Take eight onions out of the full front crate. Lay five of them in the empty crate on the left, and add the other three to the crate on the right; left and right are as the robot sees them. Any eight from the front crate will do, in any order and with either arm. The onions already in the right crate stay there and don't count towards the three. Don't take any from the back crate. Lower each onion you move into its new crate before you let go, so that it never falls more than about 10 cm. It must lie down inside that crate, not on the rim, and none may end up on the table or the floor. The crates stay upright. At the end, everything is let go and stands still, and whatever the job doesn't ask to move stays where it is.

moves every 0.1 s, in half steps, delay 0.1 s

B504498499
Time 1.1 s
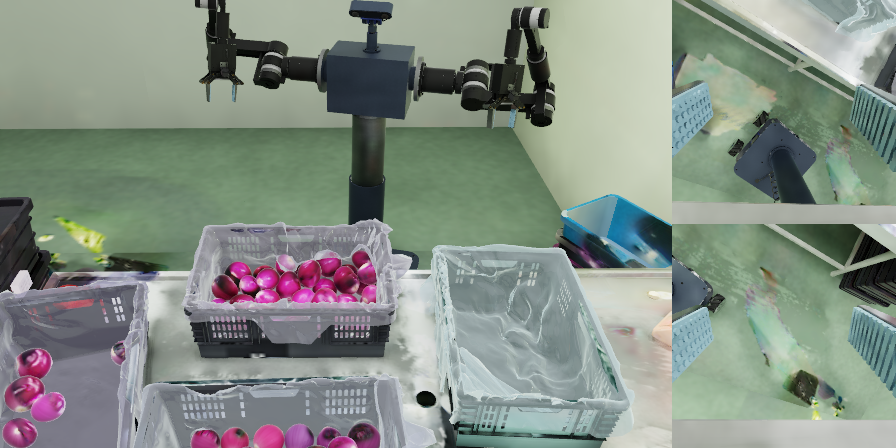C534 R394715757492596474411481458086 L635712696494596472412481456086 E500539

B509496502
B513494504
B516492504
B517492504
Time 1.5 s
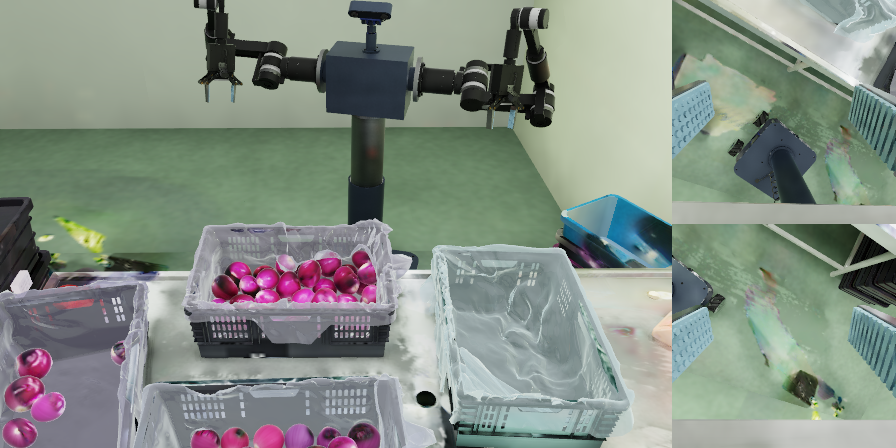C534 R393715755492596474411481458086 L634712694494596472412481456085 E500539

B517492505
B517492506
B517492506
B517491506
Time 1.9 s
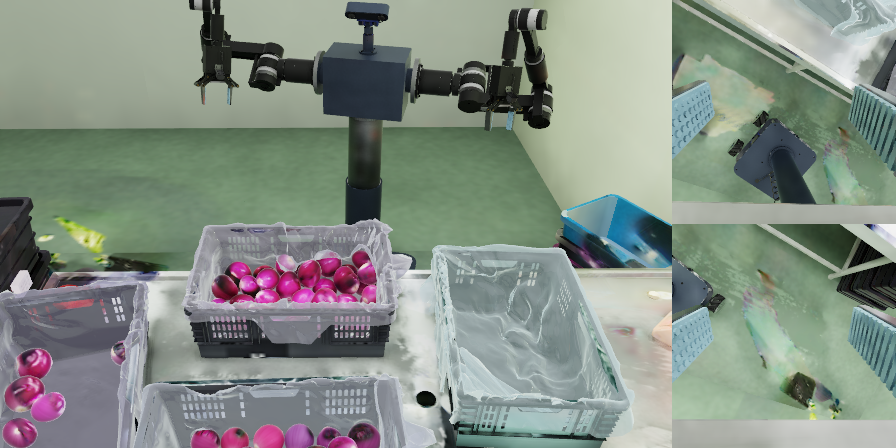C534 R391715750492596474412481457086 L632712691494596472413481455085 E500539

B517491506
B517491505
B517492505
B517492505
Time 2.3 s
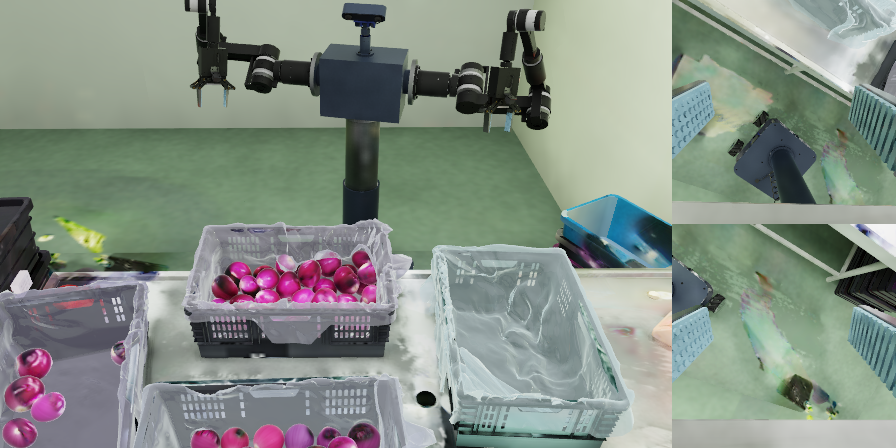C534 R388715745492596474412481456086 L630712688494596471413481454085 E500539

B517492506
B517492506
B517492506
B517492506
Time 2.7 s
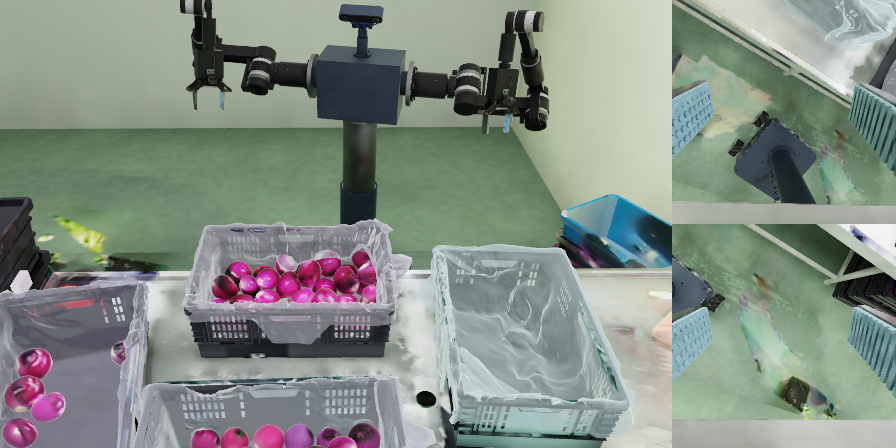C534 R386715739492596474413481455086 L628712685495596471414481453085 E500539

B517492505
B517491505
B517491505
B517491506
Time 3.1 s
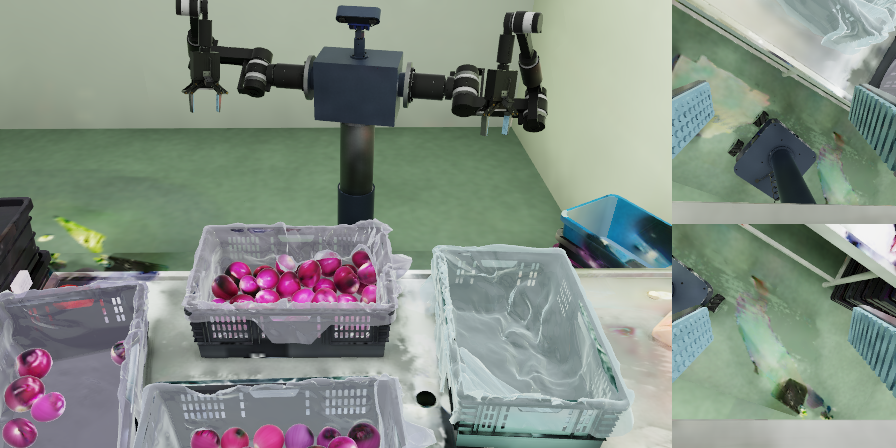C534 R384715734493596474413481454086 L627712682495596471414481452085 E500539

B517492506
B517492506
B517492506
B517492505
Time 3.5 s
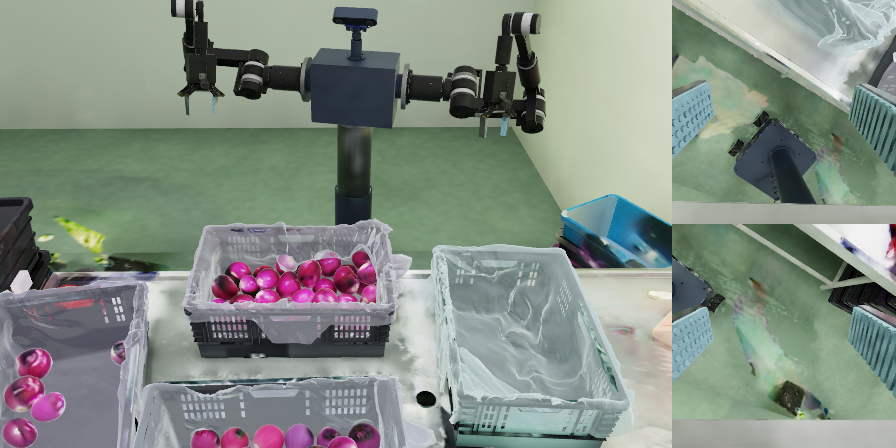C534 R382715728493596474414481453086 L625712679495596471415481451085 E500539

B517491505
B517491505
B517491506
B518492506
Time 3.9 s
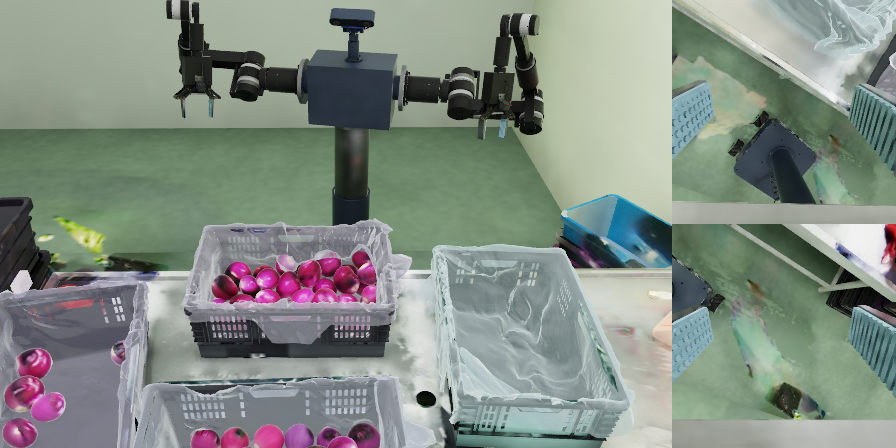C534 R379715722493596474414481452086 L623712676495596471415481450085 E500539

B518492506
B517492506
B517492505
B517492505
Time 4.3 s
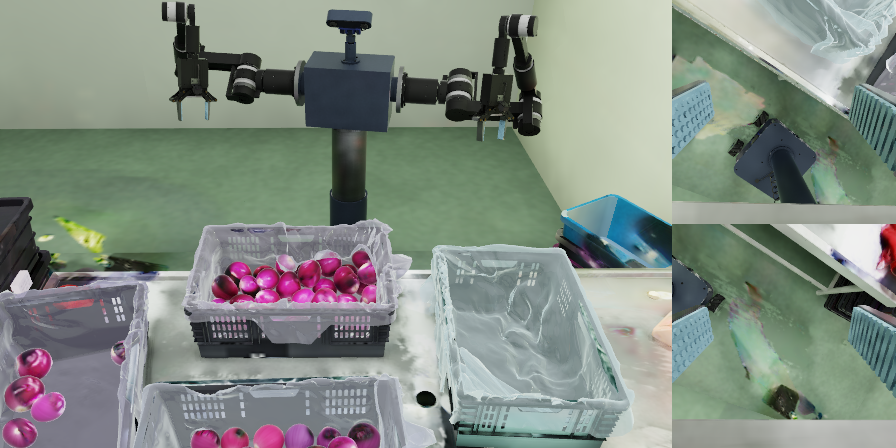C534 R377715716494596474415481451086 L622712673496596471416481449085 E500539

B517492505
B517491506
B517491506
B517491506
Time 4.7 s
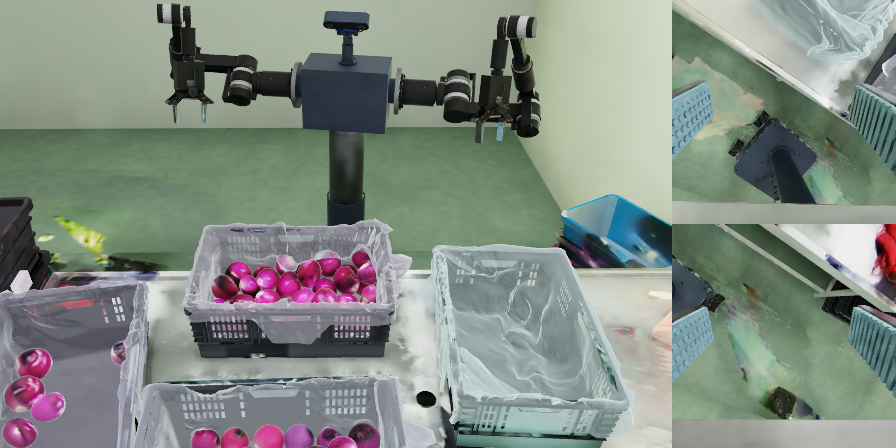C534 R375715711494596474415481451086 L620712670496596471416481449085 E500539

B517492506
B517492505
B517492505
B517492506
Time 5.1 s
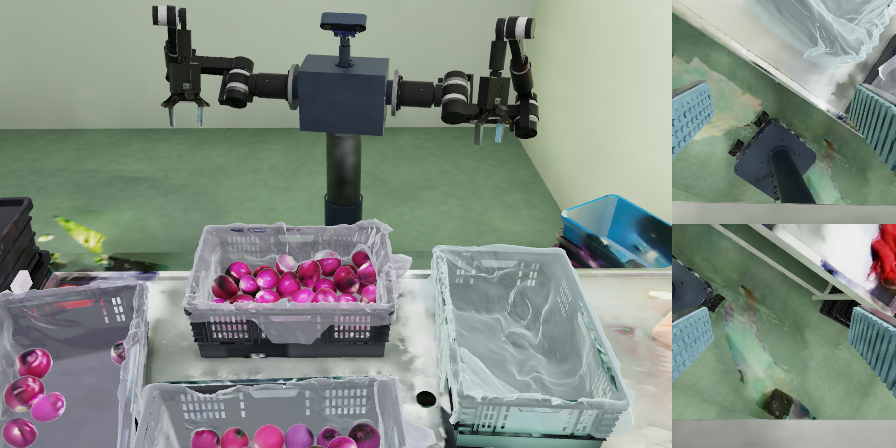C534 R373715705494596474416481450086 L618712667496596471417481448085 E500539

B517491506
B517491505
B517491506
B517492506
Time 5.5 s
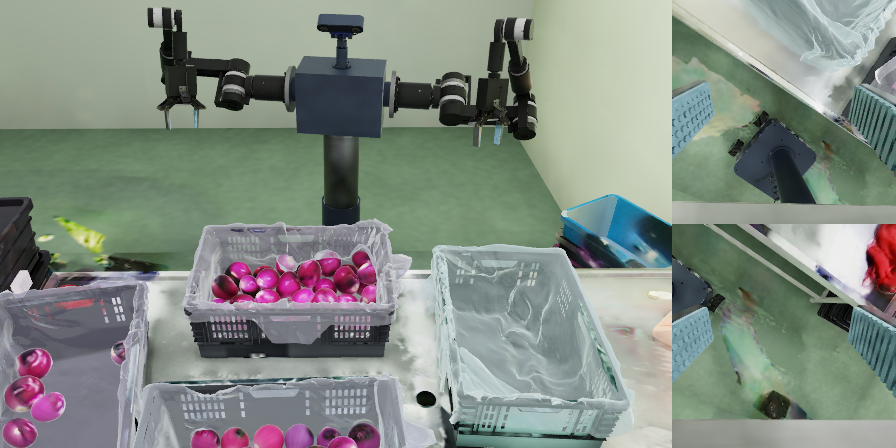C534 R371715699494596474416481449086 L617712664497596471417481447085 E500539

B517492505
B517492506
B517492506
B517492505
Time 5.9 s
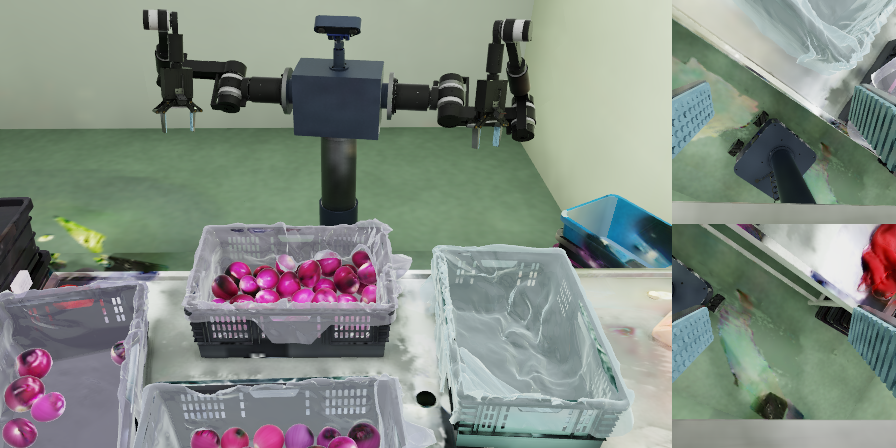C534 R369715694495596473417481448086 L615712661497596471418481446085 E500539

B517491505
B517491506
B517491506
B517492506
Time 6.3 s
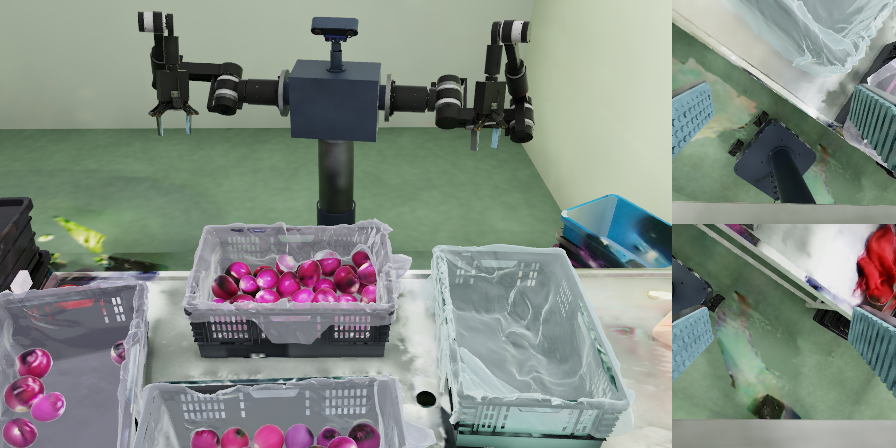C534 R367715688495596473417481447086 L614712657497596471419481445085 E500539

B517492505
B517492505
B517492506
B517491506
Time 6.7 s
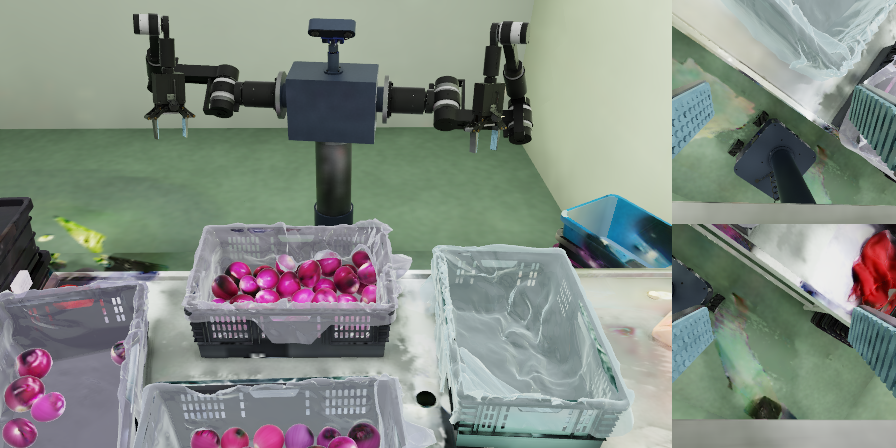C534 R366715682495596473418481446086 L612712654498596471419481444085 E500539

B517491505
B517491505
B517492506
B517492506
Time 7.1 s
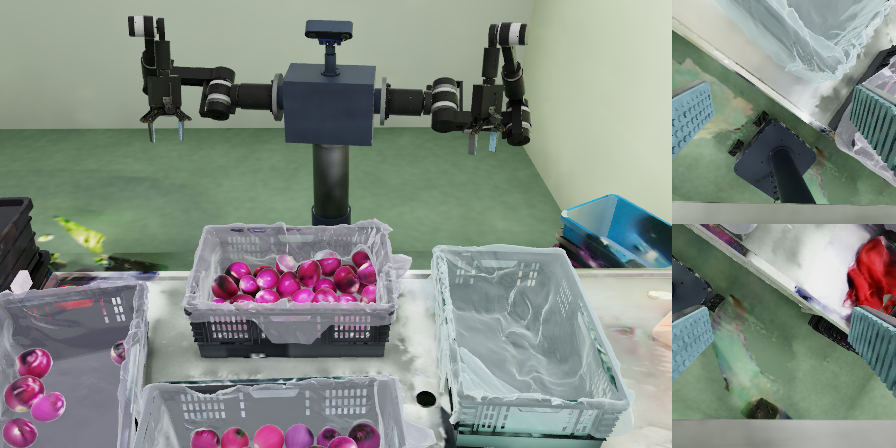C534 R364715676496596473419481445086 L611712651498596471420481443085 E500539

B517492505
B517492506
B517491506
B517491505
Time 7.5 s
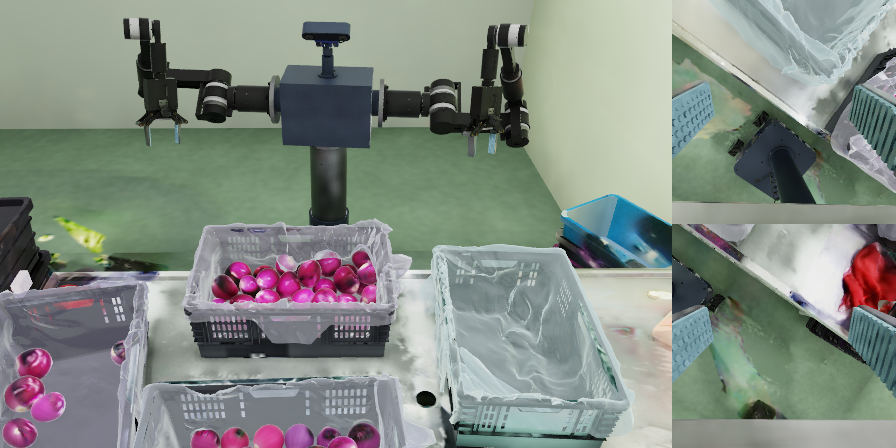C534 R362715670496596473419481444086 L610712648498596471420481443085 E500539

B516491505
B517492506
B517492505
B517492505
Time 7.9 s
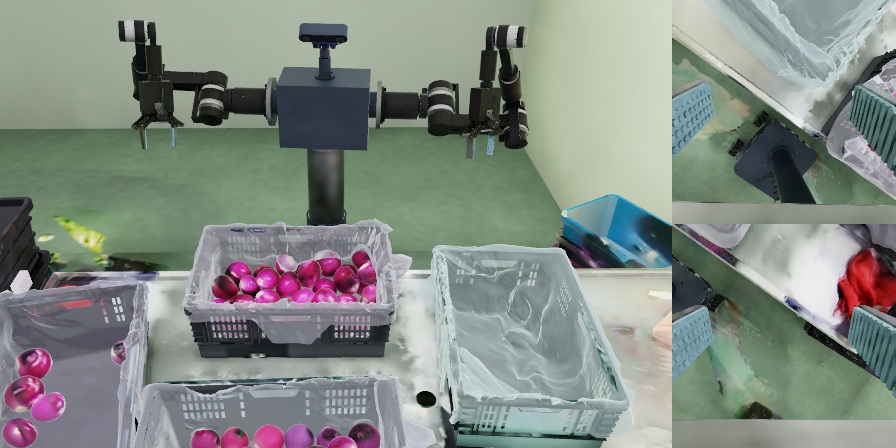C534 R361715665496596473420481443086 L608712645499596471421481442085 E500539

B517492506
B517491506
B517491506
B517491506
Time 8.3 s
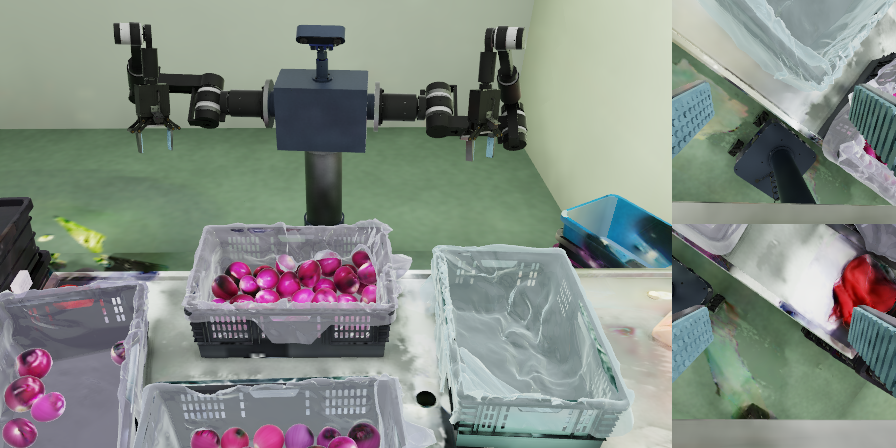C534 R359715659496596473420481443086 L607712641499596471422481441085 E500539

B517492506
B517492505
B516492505
B516492505
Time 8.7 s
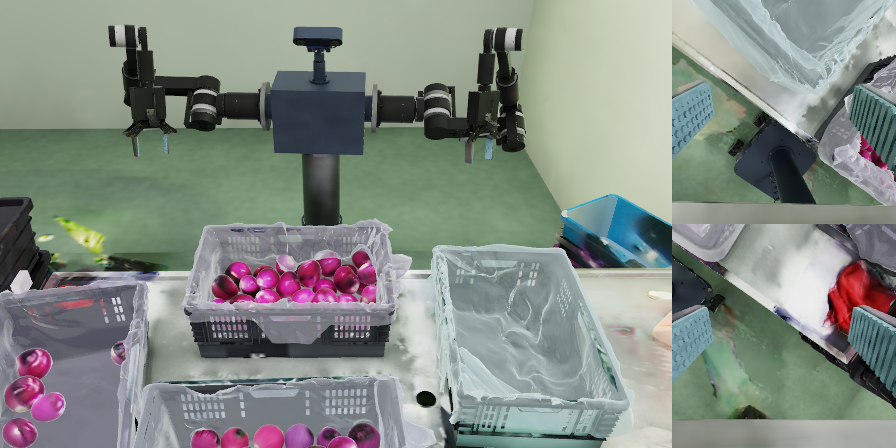C534 R358715653497596473421481442086 L606712638499596471422481440085 E500539

B516491506
B517491506
B517491505
B517492506
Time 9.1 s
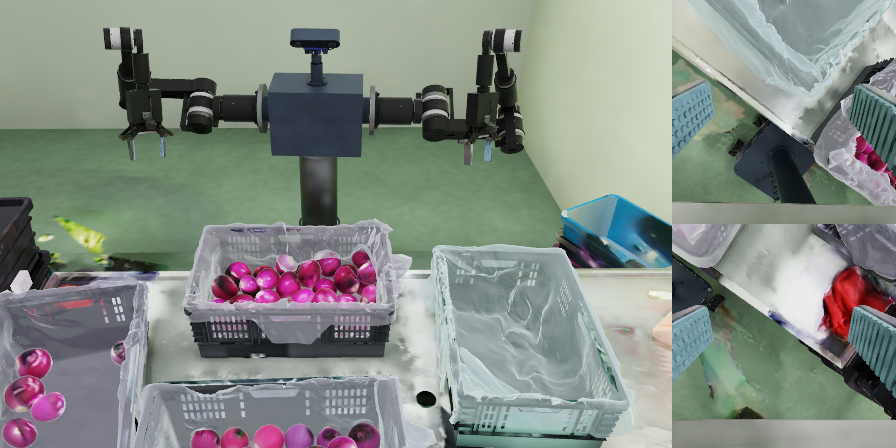C534 R356715647497596473422481441086 L604712635499596471423481439085 E500539

B517492505
B517492505
B517491506
B517491506
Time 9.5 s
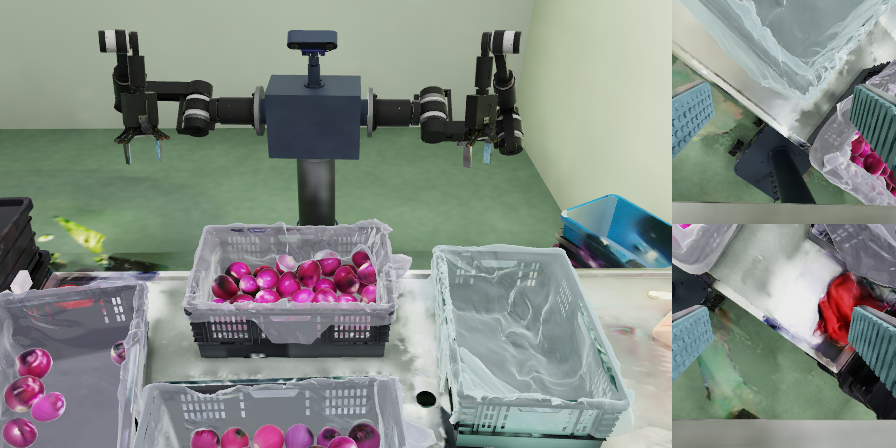C534 R355715641497596473422481440086 L603712632500596471424481438085 E500539

B517491506
B517492506
B517492505
B517492505
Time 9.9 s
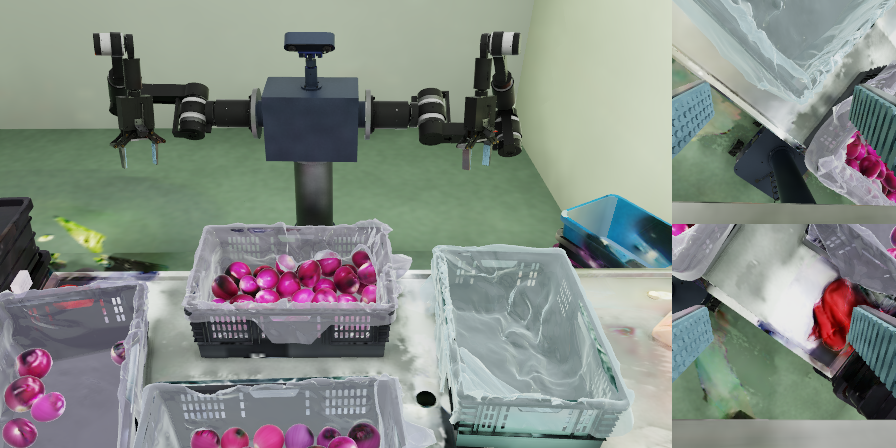C534 R354715635498596473423481439086 L602712629500596471424481438085 E500539

B517491505
B517491505
B517491506
B517492506
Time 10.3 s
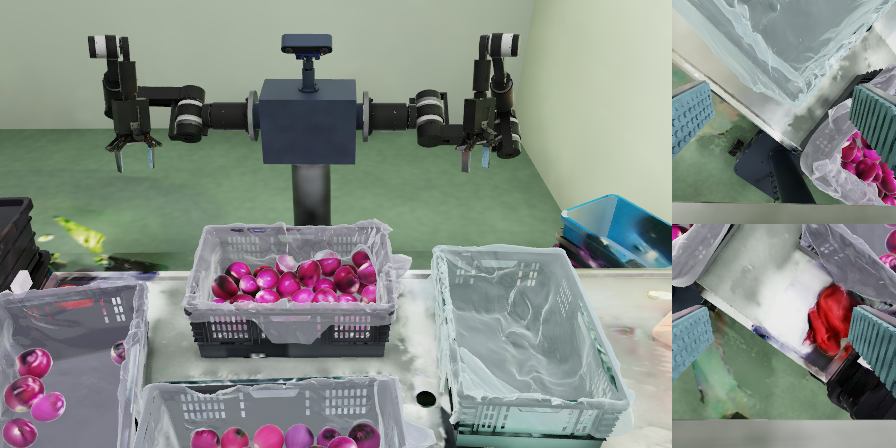C534 R353715629498596473423481439086 L601712625500596471425481437085 E500539

B512494504
B507496503
hold
hold
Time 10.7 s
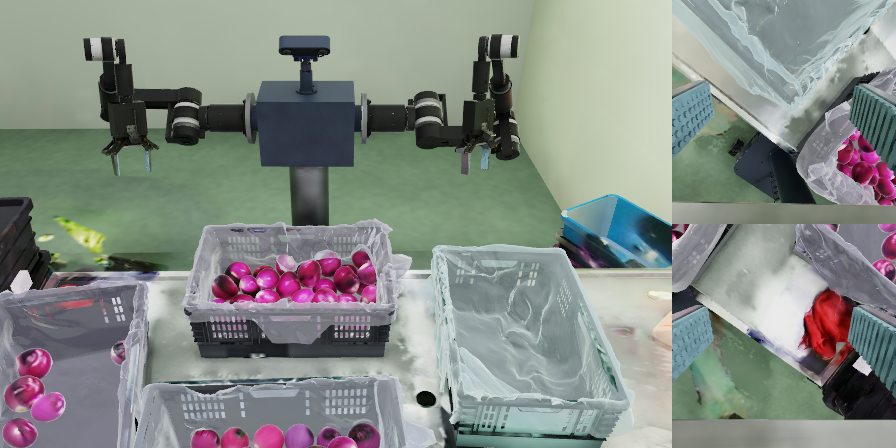C534 R352715625498596473424481438086 L600712623501596471425481436085 E500539

hold
hold
L476512492500494504500
L452522484500488508500
L424534474498480512500
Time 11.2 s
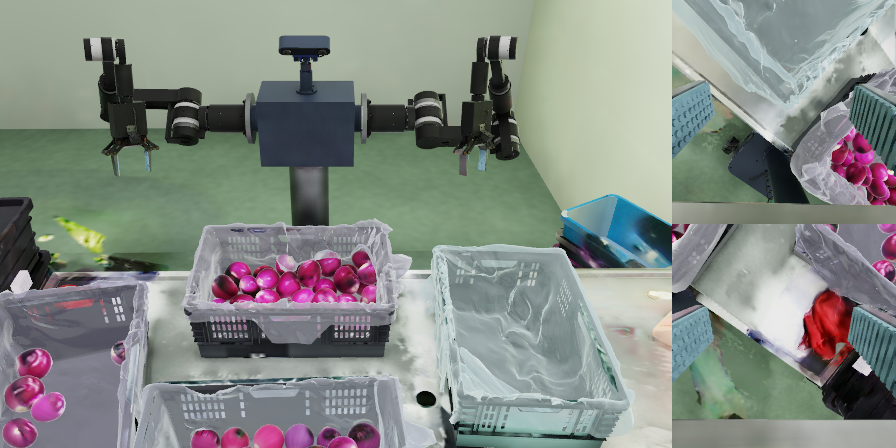C534 R352715625498596473424481438086 L597714622499596471429479433085 E500539

L404544466498472516500
L398550466500468518500
L394552464500464520500
L392552464502462524500
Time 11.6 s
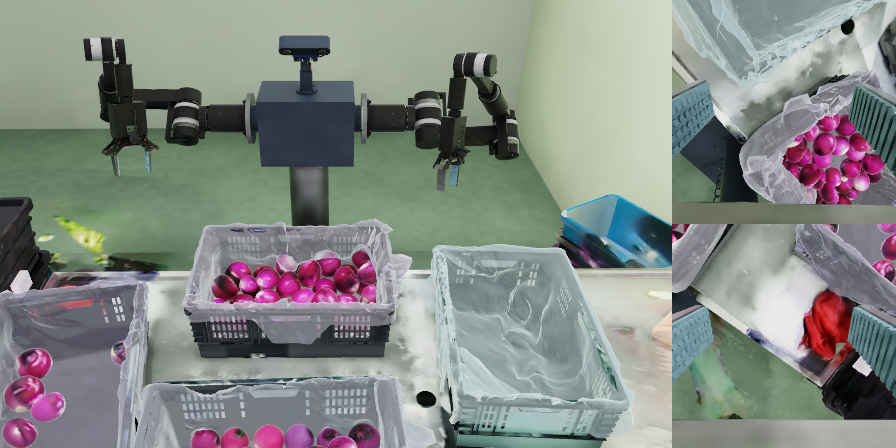C534 R352715625498596473424481438086 L576723614494595469451470419085 E500539

L392550464502460526500
L390552464504458526500
L392552466504458526500
L392552464506458528500
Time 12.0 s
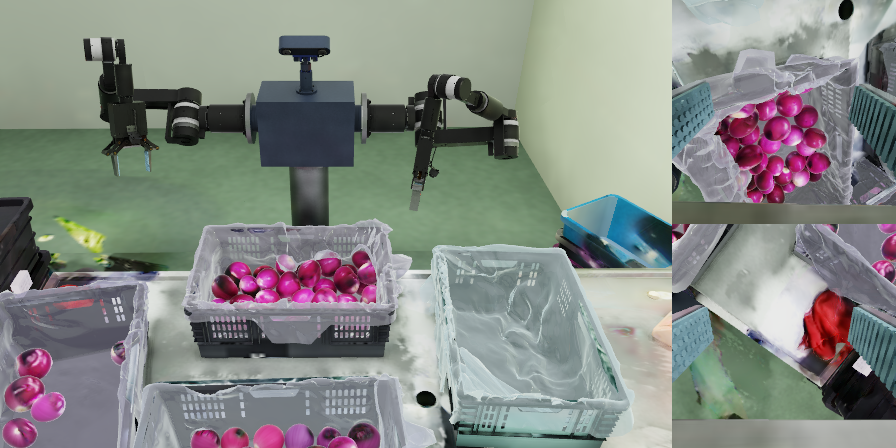C534 R352715625498596473424481438086 L552734606485593467487465407085 E500539

L392552464506456530500
L390552466508456528500
L390550464510458528500
L392554464510460528500
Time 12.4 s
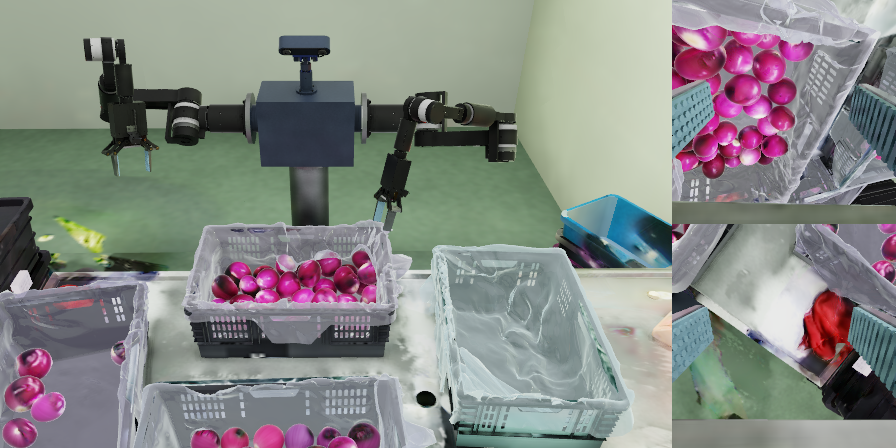C534 R352715625498596473424481438086 L528745598476591465528473408085 E500539

L392556464510460528500
L394560464510462528500
L396562464510464526500
L400566462512468524500
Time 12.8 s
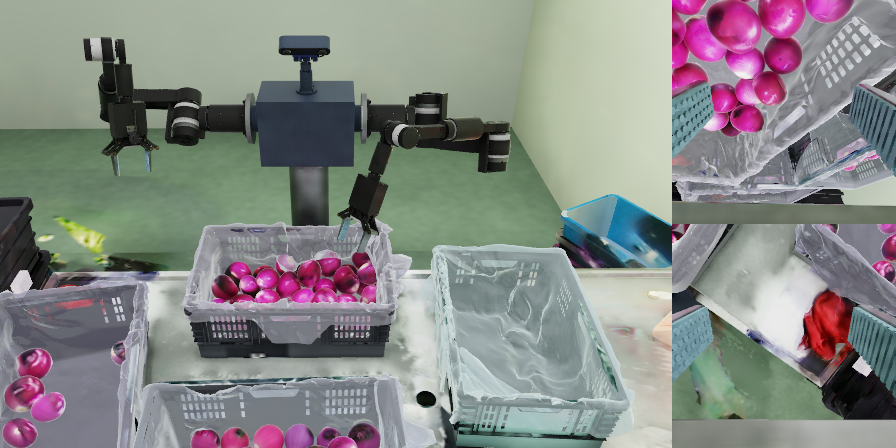C534 R352715625498596473424481438086 L506757590467587463561490421085 E500539

L404570462512472522500
L414578460510474520500
L424582462508478518500
L444570470504490508500
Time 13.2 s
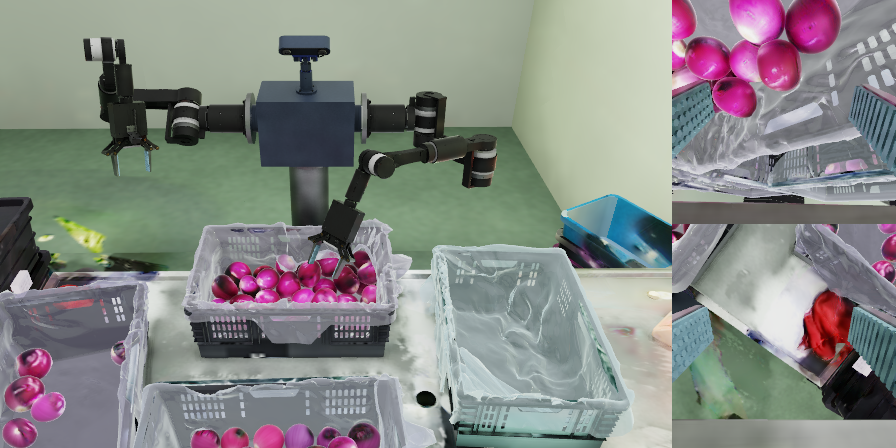C534 R352715625498596473424481438086 L486773580461584462577507437085 E500539

L464556478
L482532490
L494508496
hold
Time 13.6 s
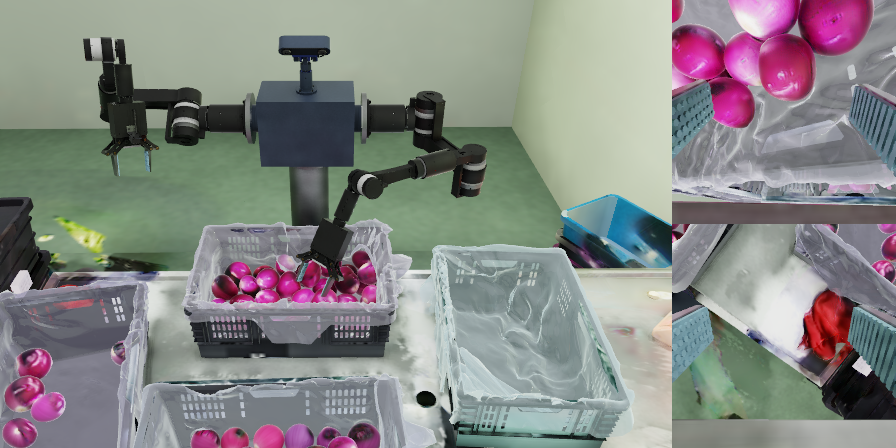C534 R352715625498596473424481438086 L480783576461584463579510439085 E500539

hold
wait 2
L494524488502498502500
L488548478
L480562474502498502500
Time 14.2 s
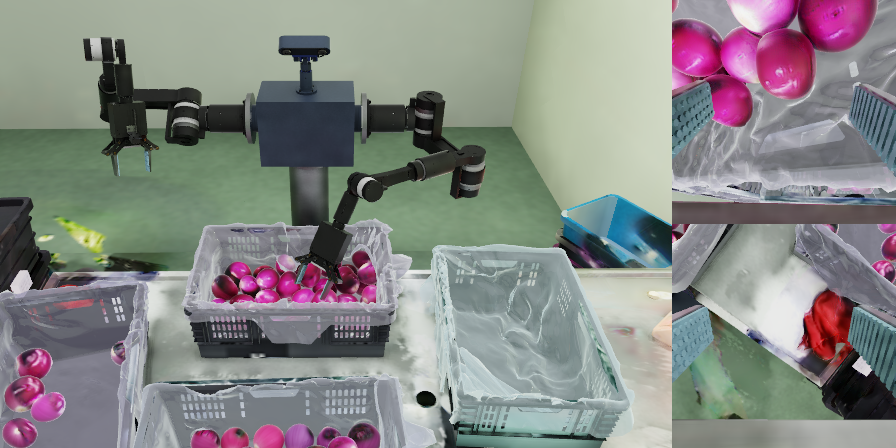C534 R352715625498596473424481438086 L479786574460584462579510440085 E500539

L474570470504498502500
L478556476
L480540486
L482536486
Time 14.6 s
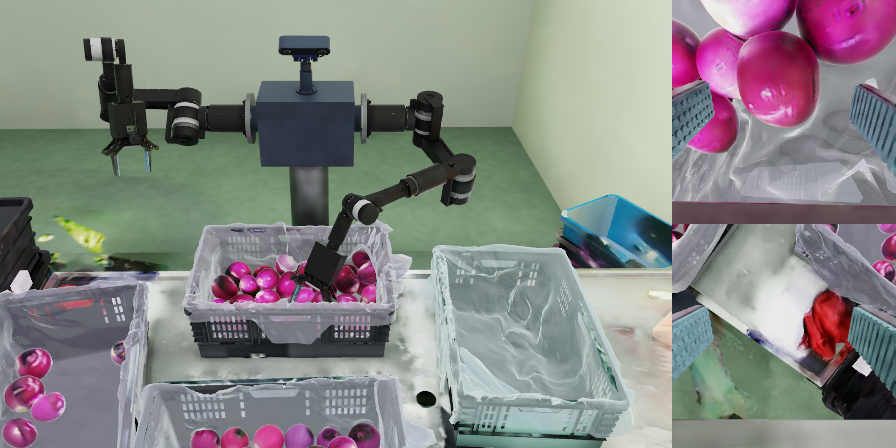C534 R352715625498596473424481438086 L474798568460584463580512441085 E500539

L482534486
L484532488
L486530490
L490518494
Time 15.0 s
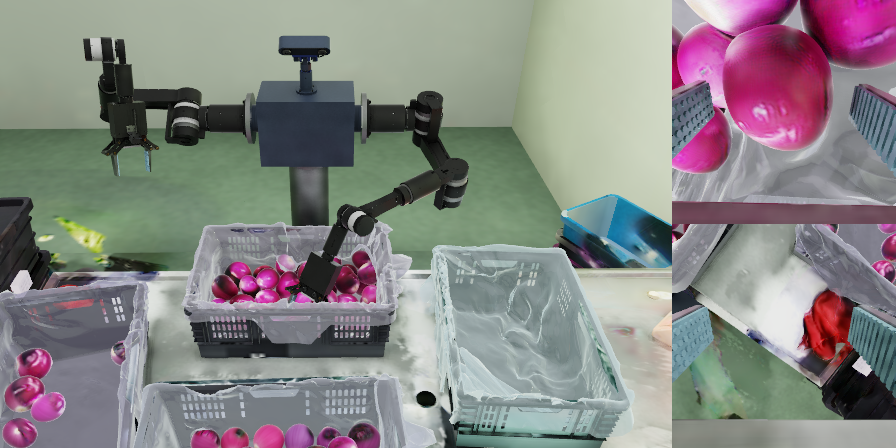C534 R352715625498596473424481438086 L471805565460584463580512441085 E500539

L496506498
L498500500500500500475
L500500500500500500475
L500500500500500500482
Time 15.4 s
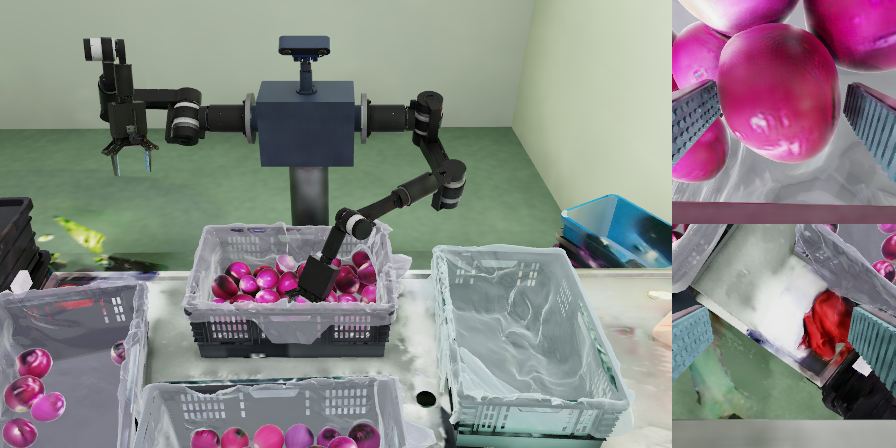C534 R352715625498596473424481438086 L470807565460584464579512441075 E500539

L500500500500500500490
L500500500500500500490
L500500500500500500490
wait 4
L504480504
L508462508
L514436510
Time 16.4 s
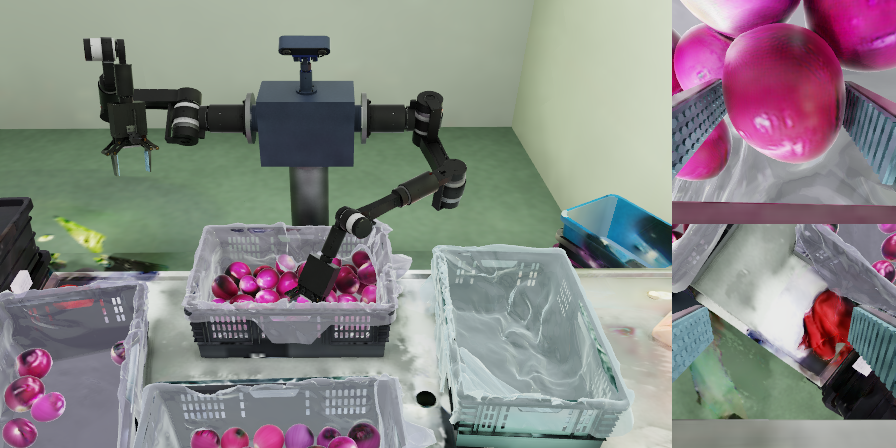C534 R352715625498596473424481438086 L471805565460584464579512440072 E500539

L518418514
L528398518
L538386522502498498490
L552388522
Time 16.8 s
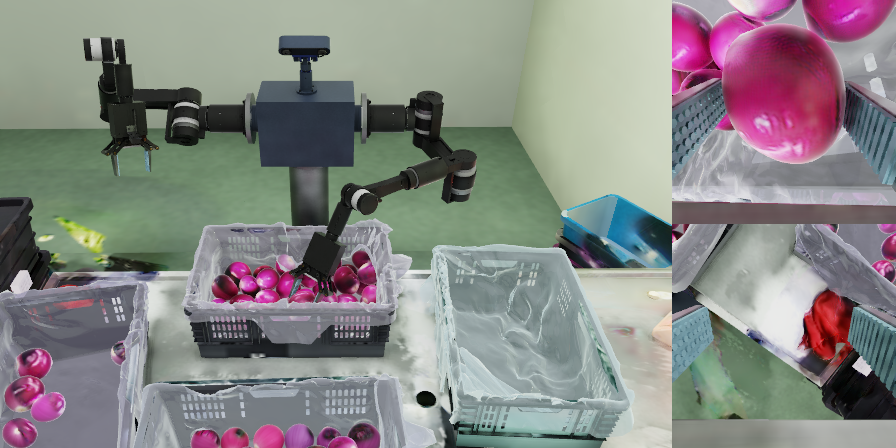C534 R352715625498596473424481438086 L475786569461585464580512441072 E500539

L562392522502500498490
L580404522
L594414518502498498490
L606432518504498496490
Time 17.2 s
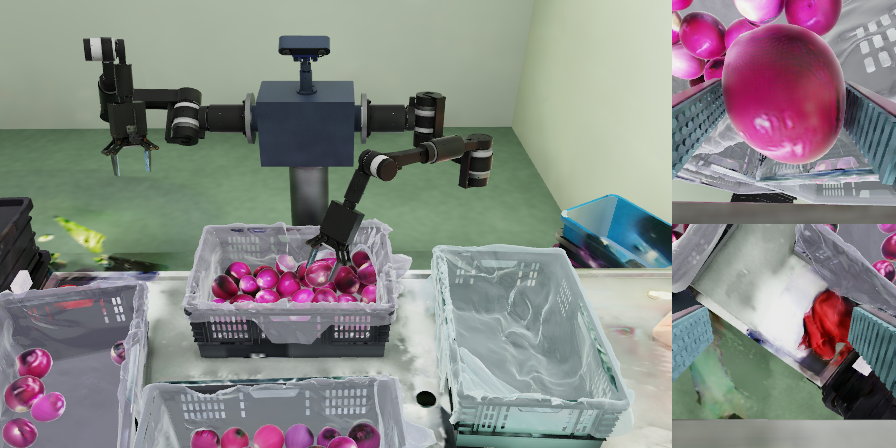C534 R352715625498596473424481438086 L490764575462586465580512441072 E500539

L614448518504498496490
L622464516504498498490
L626476514506498498490
R522514488 L628488512506498496490
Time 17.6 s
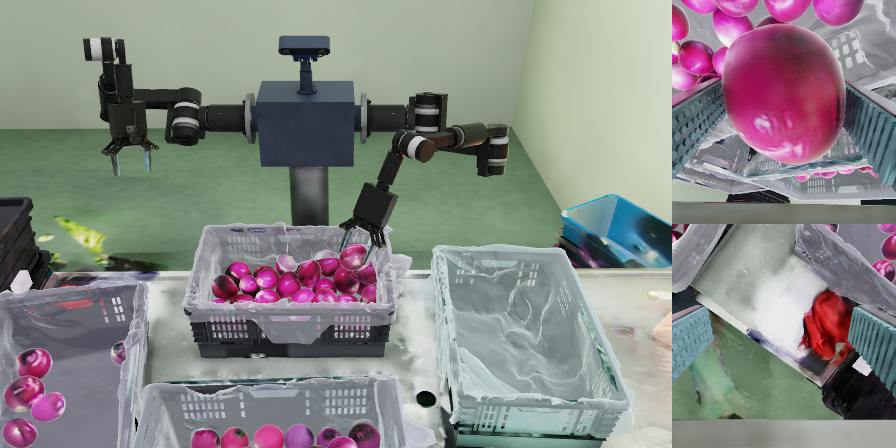C534 R352715625498596473424481438086 L515754579464588468580511441072 E500539

R544526476500502498500 L626496512
R562536466500502496500 L628498510504498498490
R572544460 L628498512506498496490
R576546460500500496500 L628498512506496496490
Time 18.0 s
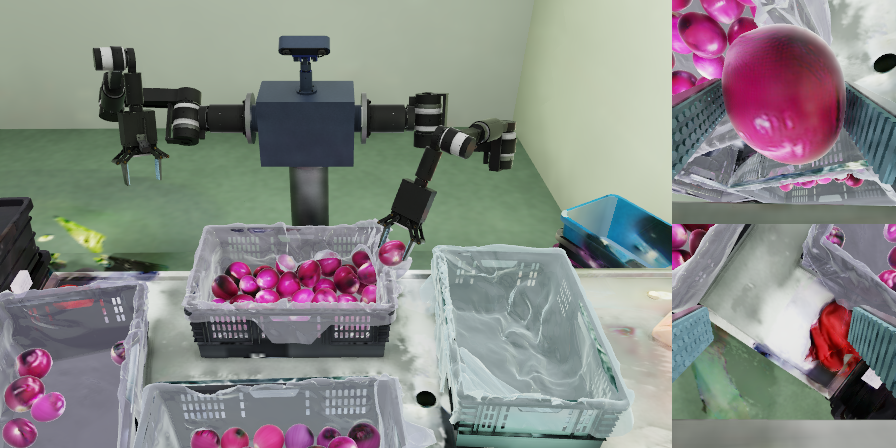C534 R362721619500596472422482439086 L542754582467590472580510440072 E500539

R576546460498502494500 L628500512506496498490
R574546460 L626500512504498498490
R574546460500502496500 L628498512504498496490
R576546460500502494500 L626504514506498496490
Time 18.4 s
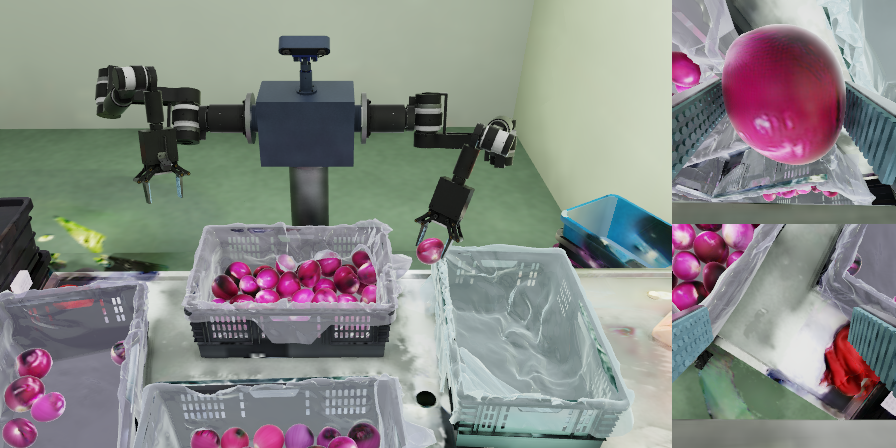C534 R378730609503596471421485441086 L569753585470592474580510441072 E500539

R576546462500502494500 L624512512506498498490
R574546462500502494500 L620530510504498498490
R574546460500502494500 L616546510504498498490
R576548460500502496500 L598572506504498498490
